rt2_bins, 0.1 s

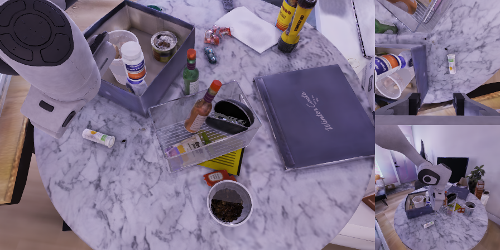R 401 -126 236, -20 36 -91, -54 -81 -21, 43. Camera 593 -433 670, 3 45 -89, 100 -7 0

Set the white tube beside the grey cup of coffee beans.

0 128 123 108 129 129 132 109
